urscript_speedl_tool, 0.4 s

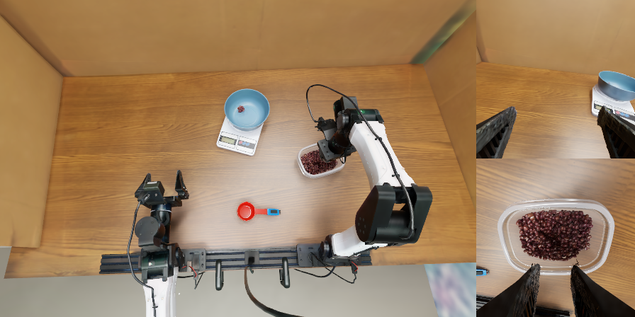R 283 784 289, 0 100 0, 95 0 31, 31. L -239 723 204, -5 9 99, 99 -10 6, 89. Camera 908, -2 94 34, 100 2 0

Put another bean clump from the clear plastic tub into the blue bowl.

speedl(in_tool([-0.001, 0.000, 0.001, 0.00, 0.00, 0.00]), a=5) # right
rq_move(166) # right
speedl(in_tool([0.000, 0.000, 0.000, 0.00, 0.00, 0.00]), a=5) # left
rq_move(0) # left
